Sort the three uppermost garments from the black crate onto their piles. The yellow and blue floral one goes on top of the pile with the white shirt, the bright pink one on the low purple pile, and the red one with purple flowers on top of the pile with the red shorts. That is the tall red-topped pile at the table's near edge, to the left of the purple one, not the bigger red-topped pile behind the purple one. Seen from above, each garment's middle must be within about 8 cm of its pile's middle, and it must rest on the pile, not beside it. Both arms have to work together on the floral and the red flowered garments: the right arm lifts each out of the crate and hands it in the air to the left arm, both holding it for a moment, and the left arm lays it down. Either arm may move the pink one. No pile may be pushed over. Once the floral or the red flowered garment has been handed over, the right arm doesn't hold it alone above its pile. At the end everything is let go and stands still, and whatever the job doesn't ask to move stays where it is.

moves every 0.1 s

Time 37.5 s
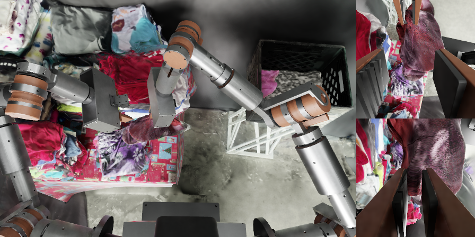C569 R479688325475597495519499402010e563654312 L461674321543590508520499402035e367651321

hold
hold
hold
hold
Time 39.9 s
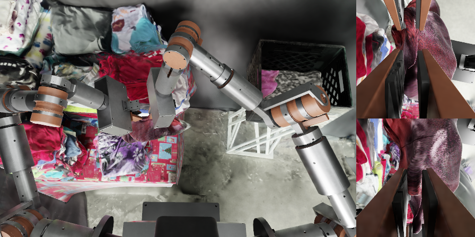C569 R479688324475597494519499402010e563654311 L467685323544589509521500402009e368657324

hold
hold
hold
hold
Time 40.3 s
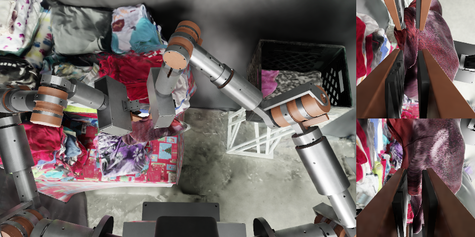C569 R479688324475597494519499402010e563654311 L467685323544589509521500402009e368657324

hold
hold
hold
hold
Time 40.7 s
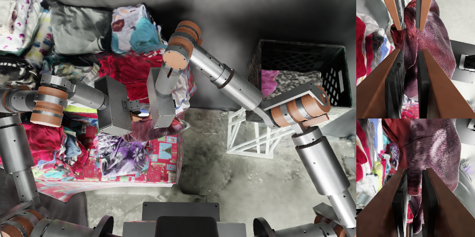C569 R479688324475597494519499402010e563654311 L467685323544589509521500402009e368657324

hold
hold
hold
hold
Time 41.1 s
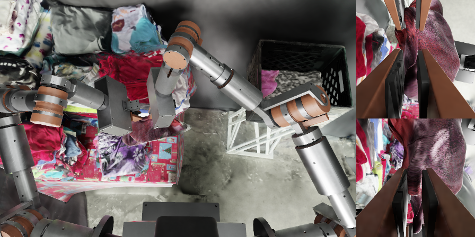C569 R479688324475597494519499402010e563654311 L467685323544589509521500402009e368657324

hold
hold
hold
hold
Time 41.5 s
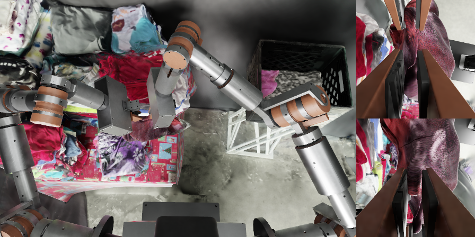C569 R479688324475597494519499402010e563654311 L467685323544589509521500402009e368657324

hold
hold
hold
hold
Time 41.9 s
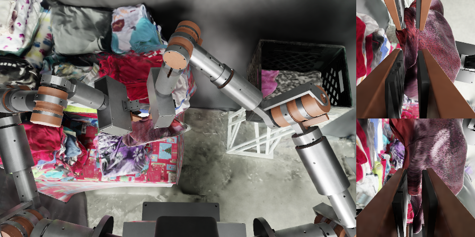C569 R479688324475597494519499402010e563654311 L467685323544589509521500402009e368657324

hold
hold
hold
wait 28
R500500500500500501526
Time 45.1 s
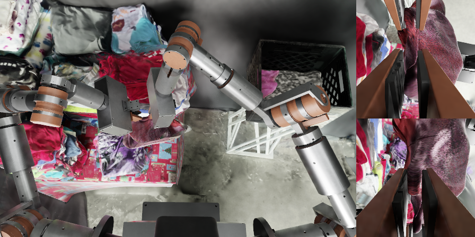C569 R478688324475597494519499402016e563654311 L467685323544589509521500402009e368657324

R500500500500500501526
R500500499500499500513
hold
hold
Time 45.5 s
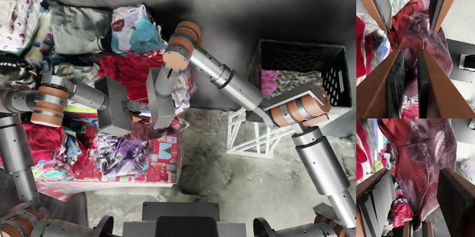C569 R478688324475597494519499402035e563654312 L467686323544589509521500402009e368657324

hold
R506498502500499500514
R512495503500498499514
R520494506501497498505 L496497500500503501491
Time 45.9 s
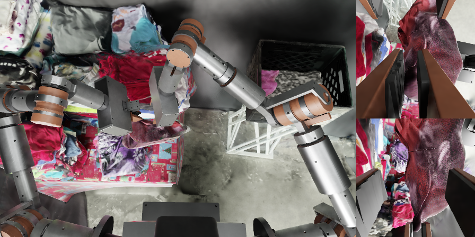C569 R482687325476597494521499402049e565654313 L467685322544590509520500402009e368657324

R526495508502496498500 L491495500500505501491
R534496512502495498500 L485491500500508501491
R541497514502495498500 L479489500499510502491
R549499517502494497500 L473486500499513502491
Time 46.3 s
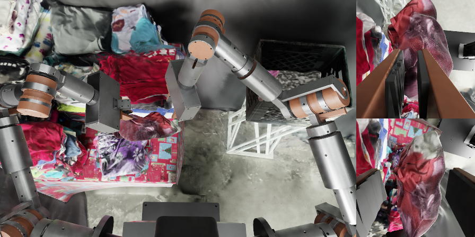C569 R497684329479598495529501404050e577654318 L459682322541591502505500400009e365657323

R555501520503492496500 L469484500500516503491
R557505522503492496500 L463481500499518503491
R557509522503493496500 L458479499499521504491
R556512524503493496500 L456480499499521504491
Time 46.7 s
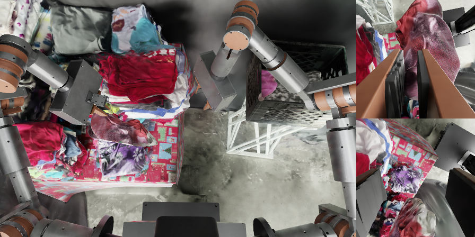C569 R521687338486599498541504409050e594657324 L442674322534593490475499403009e362657322

R555514525503492496500 L456482499499521504491
R555516526503492496500 L455485499499522504491
R554517527503493496500 L455487499499522504491
R552519528502493496500 L454490499499521503491
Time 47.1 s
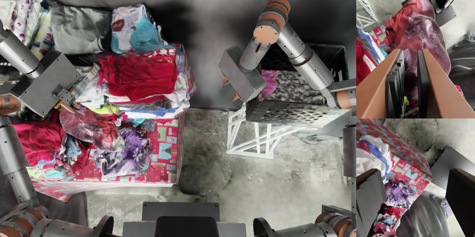C569 R544694349492600500553505415050e612661327 L422668322523595479445495417009e359656320

R551520529502493496500 L454493499499521503491
R549522531503493496500 L453495499499522504491e485494490
R548523532503493496500 L452497498499522504491e475483479
R547525532502493496500 L450498498500520505491
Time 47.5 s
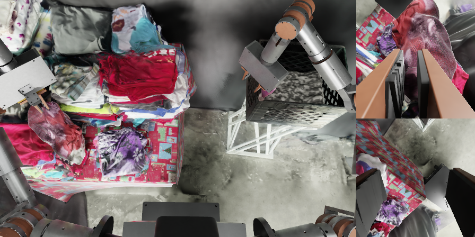C569 R565703362498600504563504423050e626665326 L402666322509596473420490441009e352653315

R546525533502493496500 L450499499500520505491
R546526534503493496500 L449500498499520505491
R545527534503493496500 L448501498499520505491
R545527533502493496505 L454501498500518504491
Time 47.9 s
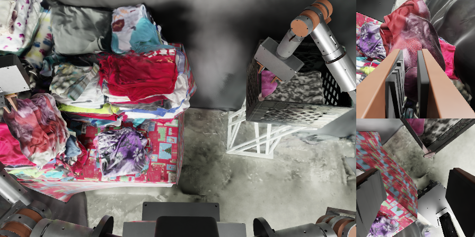C569 R584714376503600509573504432052e637670325 L381667321493596472406484470009e341642300

R545527533502493496505 L460501498500515504491
R545527533503493496500 L467500498500513503491
R544527533503493496500 L472500499500511503491
R542530532502493496500 L480500499500508502491
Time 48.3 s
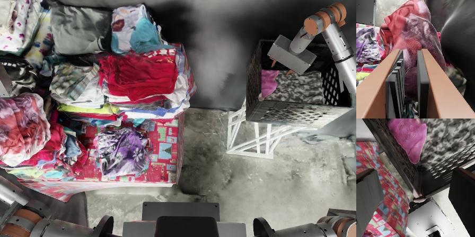C569 R602725391507599514581502441055e643674323 L367667321484595474403480489009e336638292

R541532530502493496500 L486500499500505501491
R537535527502494497500 L493500500
R533537524502495497500
R527541520501496497500 Le502487489
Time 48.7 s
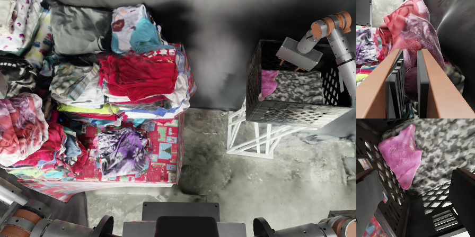C569 R615738401510598518586501448055e646679322 L365667321482595475402480492009e335638291

R522543517500496498500 Le502484486
R516547512 L498499498
R511548509500499499500
R507549506
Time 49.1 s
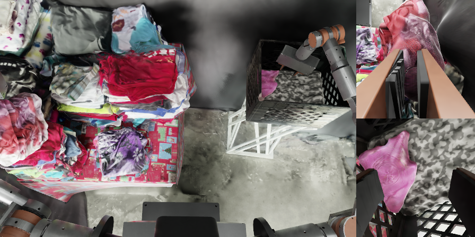C569 R624759408511597519587500451055e645689323 L364667321482595475403479491009e335634287

R504550504 Le504483486
R502547501 Le505481485
R500544500 L499499499
R500538500
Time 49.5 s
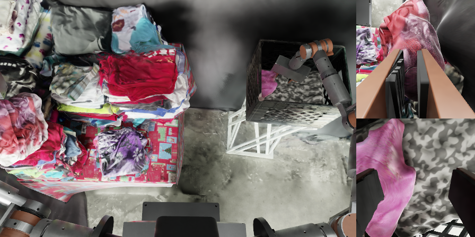C569 R625778409512597519587499451055e642698323 L364667321482595475403479491009e336631284

R500533499
R500525500 Le506484487
R499520500 Le507483486
R499513500e498511499 L499499499
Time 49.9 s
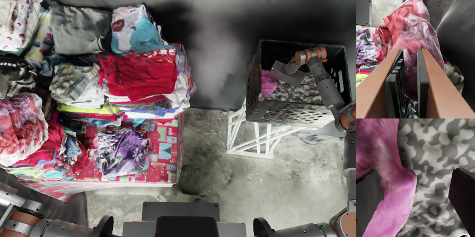C569 R625788410512597519587499451055e640702324 L364667321482595475403479492009e337627282

R500508499e500508498
R500504499
Le504490493
Le504492494
